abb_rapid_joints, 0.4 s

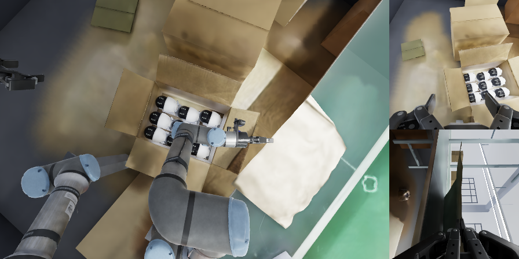R joints -70 -130 -108 -123 -8 90, 625 -474 77, 47 -88 0, 0 0 100, 4. L joints -44 -54 -110 -86 71 41, 375 343 429, 46 0 -89, 3 -100 1, 88. Camera 430 -175 952, 7 4 -100, 50 -86 0
T_ROB_R: MoveAbsJ [-70.3,-129.8,-107.7,-122.9,-8.2,89.9], vmax, fine, tool0;
T_ROB_R: g_MoveTo 4.3;
T_ROB_L: MoveAbsJ [-43.9,-53.9,-110.1,-85.8,70.6,40.8], vmax, fine, tool0;
T_ROB_L: g_MoveTo 87.6;

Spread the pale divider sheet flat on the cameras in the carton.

T_ROB_R: MoveAbsJ [-66.3,-124.0,-115.7,-122.0,-25.9,90.9], vmax, fine, tool0;
T_ROB_R: g_MoveTo 0.2;
